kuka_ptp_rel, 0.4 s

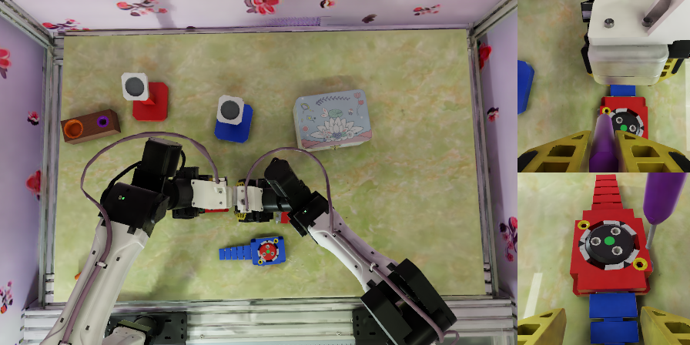R joints 38 120 67 4 -40 -36, 311 74 34, -1 81 -59, 100 0 -1, 47. L joints -17 100 81 -57 26 71, 335 124 140, 7 -48 -88, -100 -1 -8, 13. Camera 307 20 862, 9 0 -100, -2 -100 0

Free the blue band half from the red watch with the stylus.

R: PTP_REL {A1 0.01, A2 0.11, A3 0.07, A4 0.14, A5 0.22, A6 -0.33}
R: GRIP(45.7)
L: GRIP(0.1)
